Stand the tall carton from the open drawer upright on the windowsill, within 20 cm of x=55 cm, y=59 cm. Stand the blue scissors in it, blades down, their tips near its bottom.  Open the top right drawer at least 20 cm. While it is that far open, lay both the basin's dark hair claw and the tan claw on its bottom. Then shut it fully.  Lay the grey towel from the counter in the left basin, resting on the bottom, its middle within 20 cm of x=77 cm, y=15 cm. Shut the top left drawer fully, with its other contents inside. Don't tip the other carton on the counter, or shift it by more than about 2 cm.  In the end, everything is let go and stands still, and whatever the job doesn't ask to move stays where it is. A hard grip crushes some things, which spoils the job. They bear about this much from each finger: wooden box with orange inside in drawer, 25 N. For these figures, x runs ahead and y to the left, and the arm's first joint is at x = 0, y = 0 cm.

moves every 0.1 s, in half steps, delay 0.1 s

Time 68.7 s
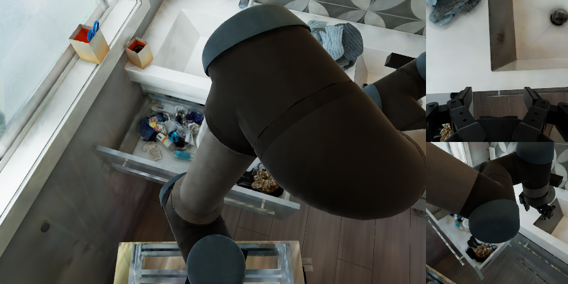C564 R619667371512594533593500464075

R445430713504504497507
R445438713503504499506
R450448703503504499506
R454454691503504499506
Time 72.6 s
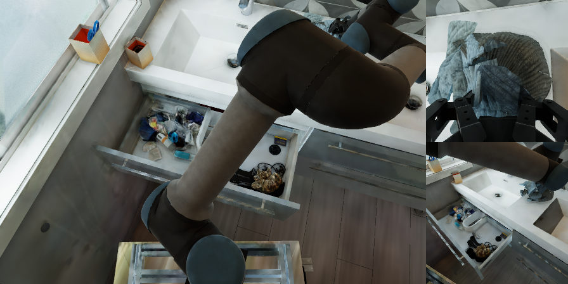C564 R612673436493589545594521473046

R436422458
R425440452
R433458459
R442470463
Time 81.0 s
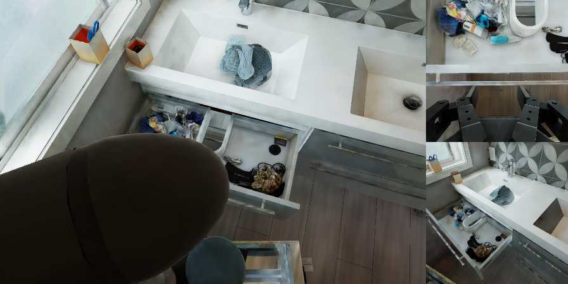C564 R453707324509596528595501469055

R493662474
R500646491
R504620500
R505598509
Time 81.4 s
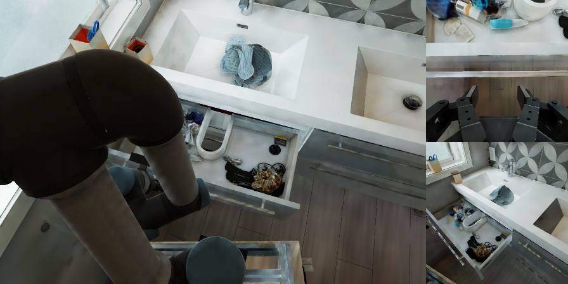C564 R452726321509596528595500469055

R505566509
R503542508
R502524505
R500512504
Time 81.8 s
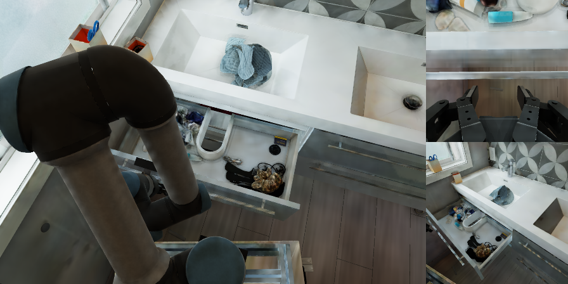C564 R452734322509596528595500469055

R500506504
R500504504
hold
hold
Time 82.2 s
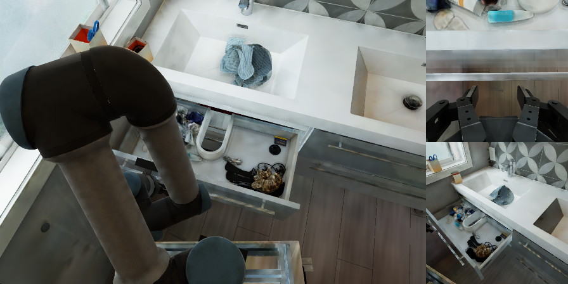C564 R452735322509596528595500469055

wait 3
R502498505
R505498513
R507498521
R508498529
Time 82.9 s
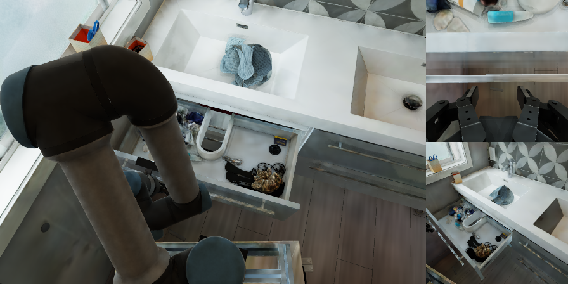C564 R453735323509596528595500469055

R509498536
R511498541
R520498563
R527498586
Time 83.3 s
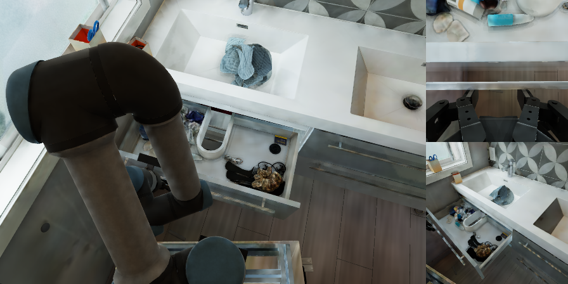C564 R454735327509596528595500469055

R538496619
R546496647
R554496667
R559496680
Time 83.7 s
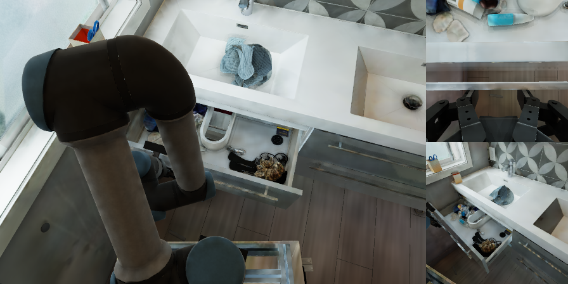C564 R458735341509596527595500469055

R562494688
R563494691
R563494691
R563494691
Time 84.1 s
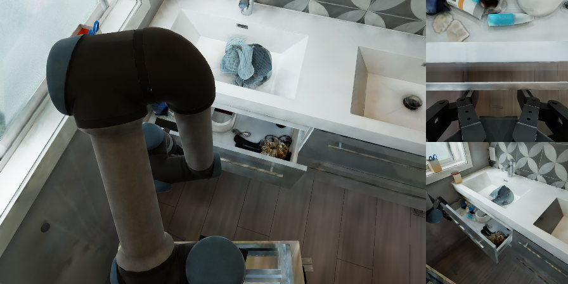C564 R465735363509596527595500469055

R562494688
R560494683
R553494657
R544496633
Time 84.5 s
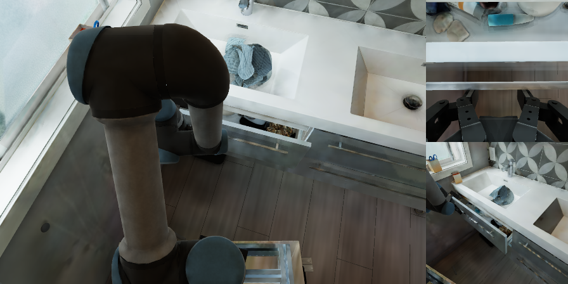C564 R472735385509596528595500469055

R532496598
R524498570
R517500548
R512500535
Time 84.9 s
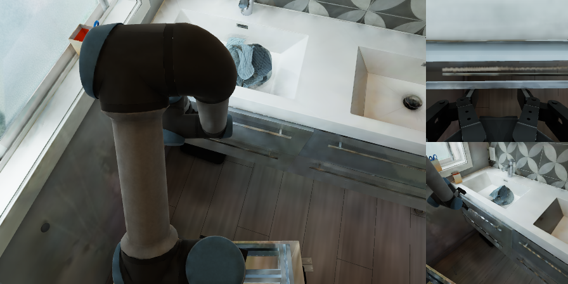C564 R476734396509596528595500469055

R509502527
R509502522
R506502516
R504502511
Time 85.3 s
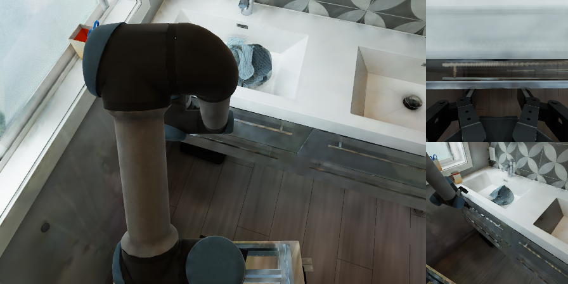C564 R477735399509596528595500469055

R505500509
R503498508
R503496508
R503496508
R503496508
R503496508
R499484493501500498507
R493472479501500498507
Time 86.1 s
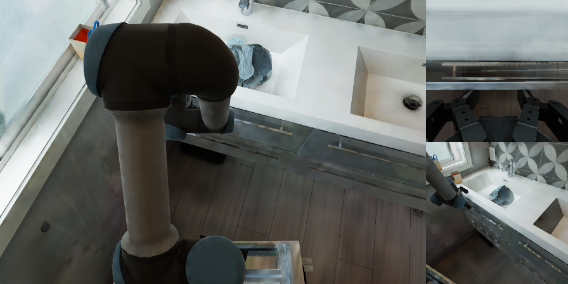C564 R477735399508596527595500469055

R484452450501500498520
R475434423501500498519
R471428413500500500522
R470426410500500500521
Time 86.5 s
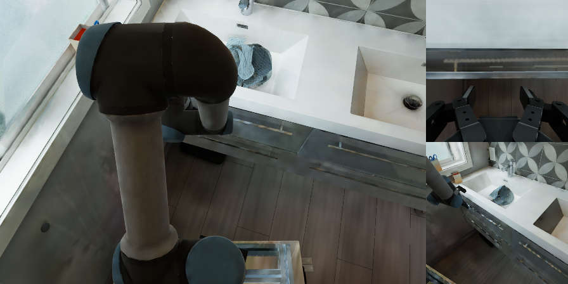C564 R475729393509596527595500469074

R475438423500500500512
R480450437500500500510
R483462452
R488470461
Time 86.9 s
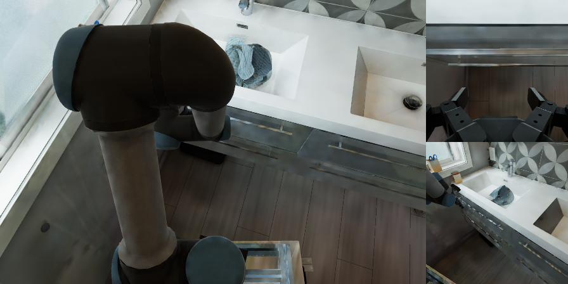C564 R473722385509596527595500469085

R491478473
R494486481
R497490488
R497494492
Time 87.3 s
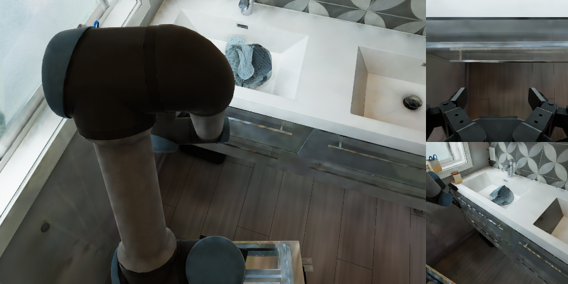C564 R472720382509596527595500469085

R498496495
R498498495
R498498495
R499500497
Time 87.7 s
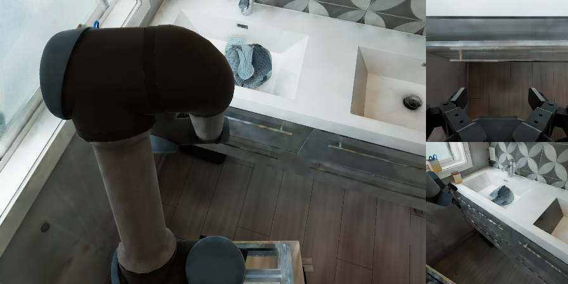C564 R471719382509596527595500469085

hold
hold
hold
hold
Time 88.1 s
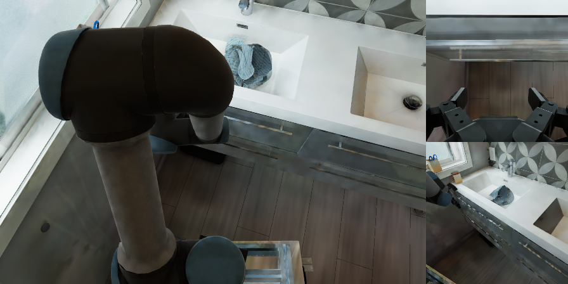C564 R471719381509596527595500469085

hold
hold
hold
hold
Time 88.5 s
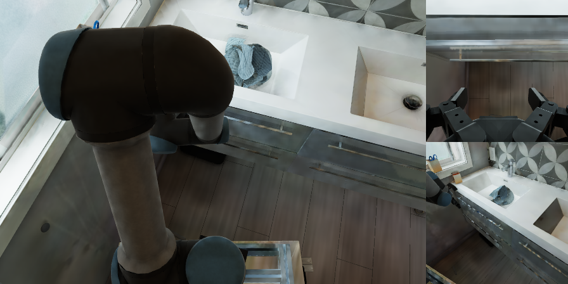C564 R471719381509596527595500469085

hold
hold
hold
hold
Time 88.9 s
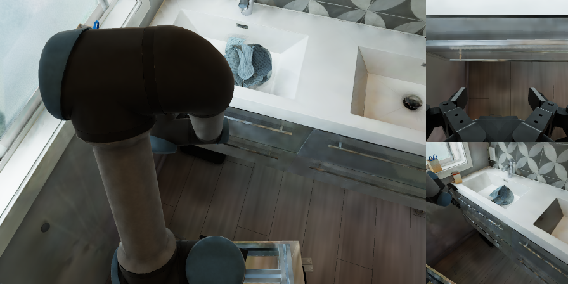C564 R471719381509596527595500469085

hold
hold
hold
hold
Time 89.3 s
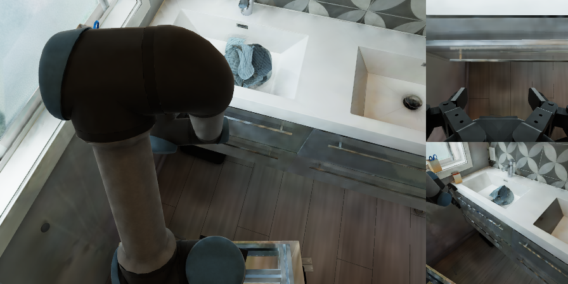C564 R471719381509596527595500469085

done
